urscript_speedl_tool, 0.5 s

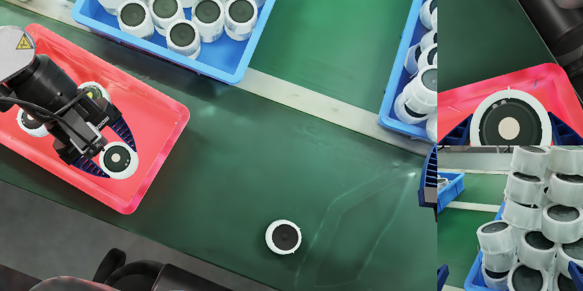R 390 810 114, 7 29 95, 99 5 -9, 102. L -183 930 128, 51 70 -50, -70 0 -71, 62. Camera 1047, 0 99 16, 100 0 0

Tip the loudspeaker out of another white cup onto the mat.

speedl(in_tool([0.000, 0.000, 0.000, 0.00, 0.00, 0.00]), a=5) # right
rq_move(0) # right
speedl(in_tool([0.138, -0.152, 0.140, 0.37, -0.21, 0.24]), a=5) # left
rq_move(141) # left
